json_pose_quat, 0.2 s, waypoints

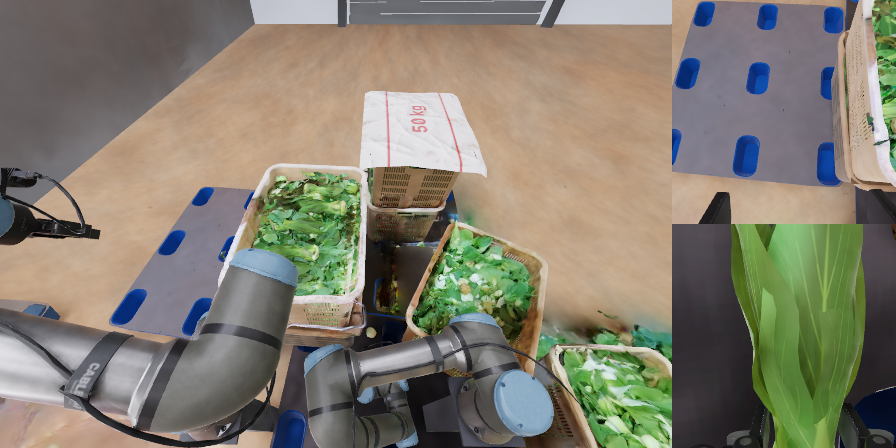R 160 -119 64, 32 -18 -93, 93 -15 35, 49. L 284 598 1010, 48 1 -88, -2 -100 -2, 88. Camera -63 6 1452, 64 3 -77, 1 -100 -3
{"right": {"position": [0.160, -0.119, 0.064], "rotation": [0.173, 0.756, 0.628, 0.067], "gripper": 0.049}, "left": {"position": [0.284, 0.598, 1.010], "rotation": [0.007, -0.969, 0.013, -0.248], "gripper": 0.088}}

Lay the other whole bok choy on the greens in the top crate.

{"right": {"position": [0.154, -0.140, 0.129], "rotation": [0.183, 0.765, 0.617, 0.027], "gripper": 0.011}, "left": {"position": [0.283, 0.598, 1.010]}}
